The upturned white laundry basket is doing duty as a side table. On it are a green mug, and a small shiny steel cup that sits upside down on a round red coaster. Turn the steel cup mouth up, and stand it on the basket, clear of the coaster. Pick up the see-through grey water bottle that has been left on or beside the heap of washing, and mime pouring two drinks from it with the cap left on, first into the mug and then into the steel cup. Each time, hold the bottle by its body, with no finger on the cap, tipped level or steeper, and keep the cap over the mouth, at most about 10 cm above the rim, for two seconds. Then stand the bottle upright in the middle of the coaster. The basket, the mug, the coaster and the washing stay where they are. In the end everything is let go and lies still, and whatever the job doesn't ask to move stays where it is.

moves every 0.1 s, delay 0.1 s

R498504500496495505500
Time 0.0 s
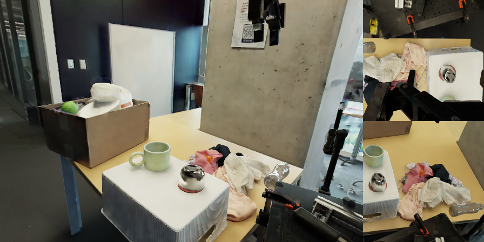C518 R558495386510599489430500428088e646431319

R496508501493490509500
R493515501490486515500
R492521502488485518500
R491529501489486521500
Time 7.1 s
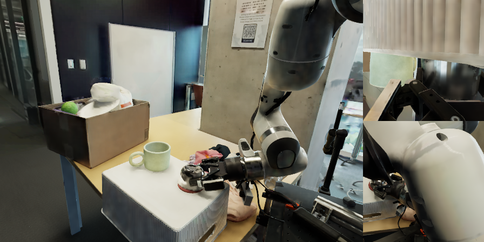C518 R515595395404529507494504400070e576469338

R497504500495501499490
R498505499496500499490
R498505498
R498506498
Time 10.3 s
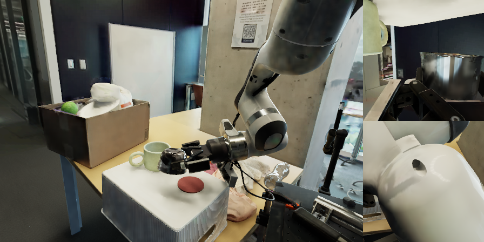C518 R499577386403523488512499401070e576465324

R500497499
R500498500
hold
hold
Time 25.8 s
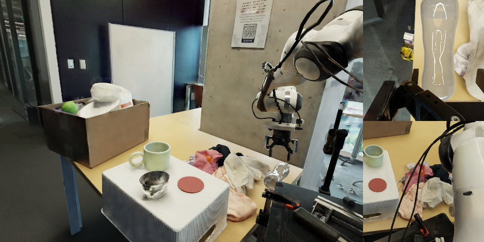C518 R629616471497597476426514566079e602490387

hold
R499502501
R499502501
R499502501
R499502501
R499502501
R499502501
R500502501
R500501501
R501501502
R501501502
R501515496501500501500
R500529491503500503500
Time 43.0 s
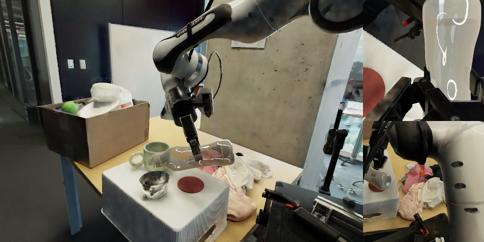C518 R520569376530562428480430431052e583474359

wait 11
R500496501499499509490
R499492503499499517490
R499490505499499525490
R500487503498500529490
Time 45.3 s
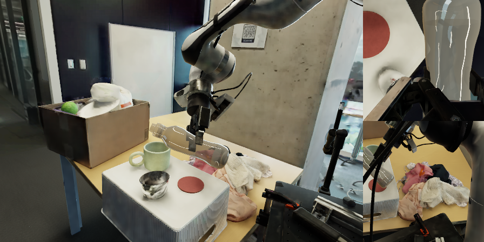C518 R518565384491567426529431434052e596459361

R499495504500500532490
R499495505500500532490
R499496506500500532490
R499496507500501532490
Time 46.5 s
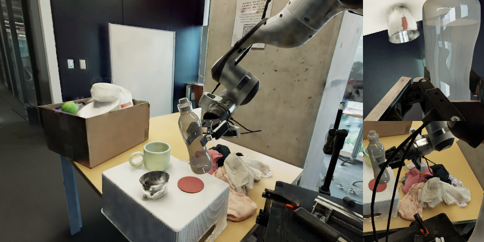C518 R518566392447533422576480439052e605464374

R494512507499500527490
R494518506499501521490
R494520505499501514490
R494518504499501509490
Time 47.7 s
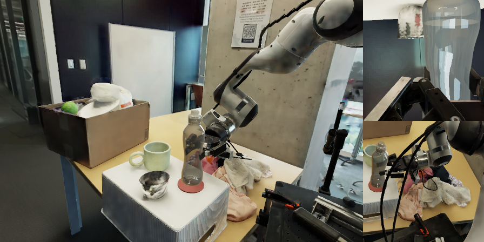C518 R517576394441517421579496439052e606477383

R499511501
R499510501
R500509502502500502490
R500507502502501502490
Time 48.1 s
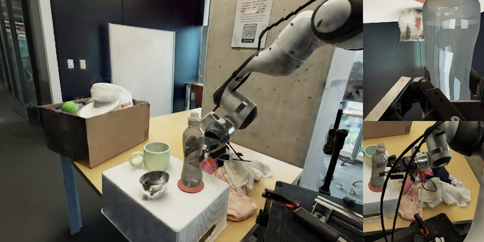C518 R516578394441517421579496439052e605478384

R500506502502501502490
R500505502502501502490
R500505502503500502490
R500504501
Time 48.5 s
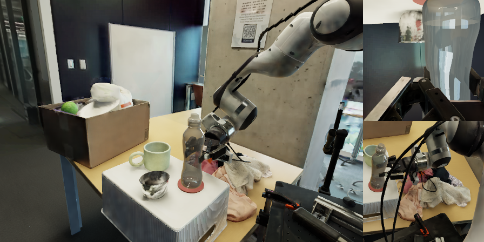C518 R516578394440517421579497439052e605479384

R500504501
R500503501
R500503501
R500503501
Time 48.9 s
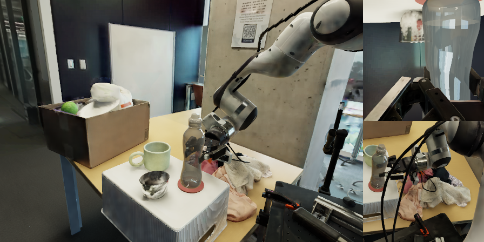C518 R516579394440517422579498439052e605479384

R500503501
R500503501
R500503501
R500503501
R500503501
R500503501
R500503501500501499536
R500503501500501499536
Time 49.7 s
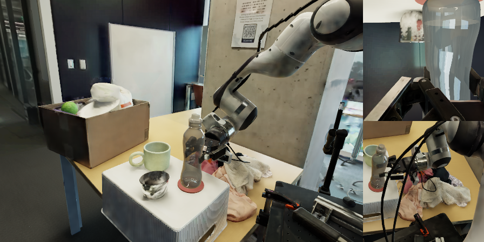C518 R516579394440517421580499439052e605479384

R500503501500501499536
R501500499499500500529
R501495496498499501519
R501493497498499501510
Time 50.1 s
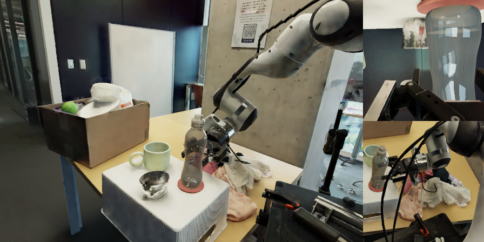C518 R516581395440519423579498438083e605479385

R500492497
R501492497
R501493497
R501494498
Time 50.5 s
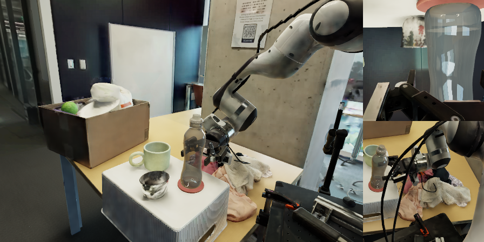C518 R516581394440518422579499439088e605480385

R501496499
R501497500
R501498501
R510495512
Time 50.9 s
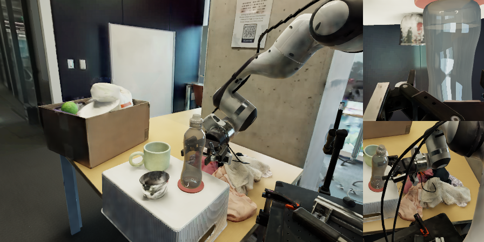C518 R516580394440517422579499439088e605480385

R519492524
R523492529
R527488533
R527486532
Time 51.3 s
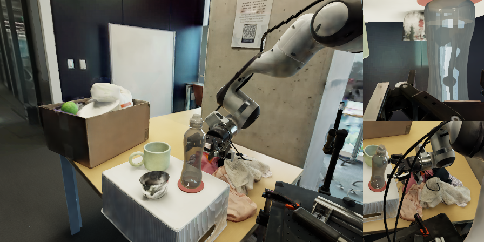C518 R521577400439516422579499438088e608480386

R524486529
R517490520
R512475513
R508459509
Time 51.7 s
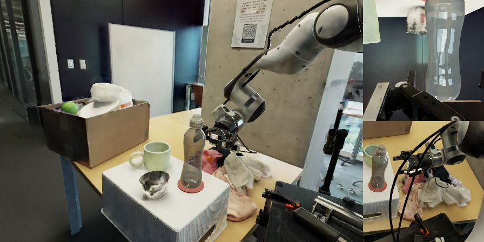C518 R527572409439516423578499438088e612479388

R506464504
R504475502502499498500
R504490499
R504500495
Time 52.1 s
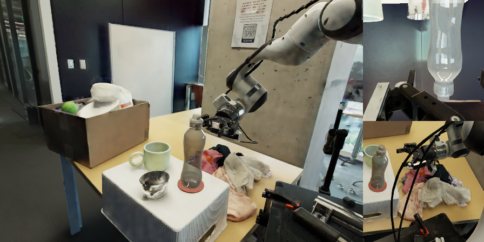C518 R528562412439516422579500439088e613475386

R505505494
R504505494
R503504496
R502502498
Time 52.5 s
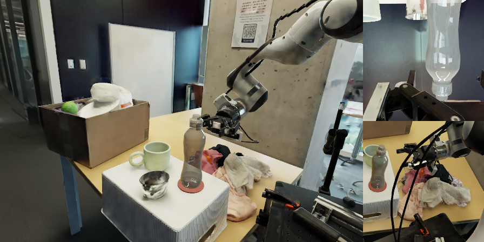C518 R529563411440516422579499439088e614474386

hold
hold
hold
hold
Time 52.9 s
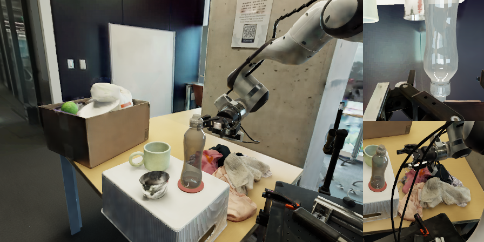C518 R529562410440517422579499439088e614474386

R498501500
R498502500
R498503500
R499502501
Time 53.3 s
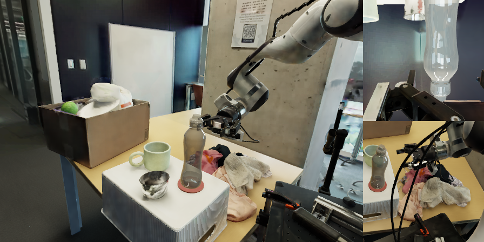C518 R529562410440517422579499439088e614474385

hold
hold
hold
hold
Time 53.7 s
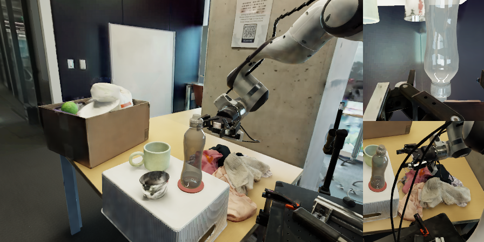C518 R529563410440518422579499439088e613474385

hold
hold
hold
hold
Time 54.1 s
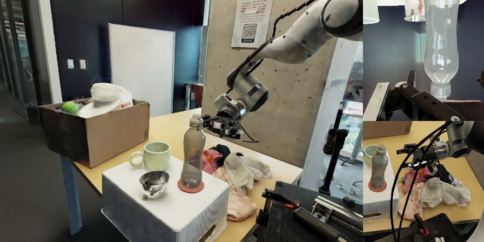C518 R529563410440518422579499439088e613474385

hold
hold
hold
hold
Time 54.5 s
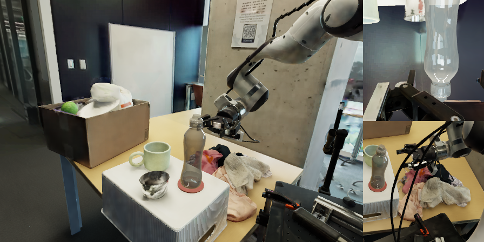C518 R529563410440518422579499439088e613474385

hold
hold
hold
hold
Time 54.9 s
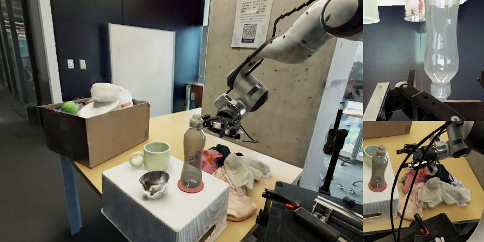C518 R529563410440518422579499439088e613474385

done
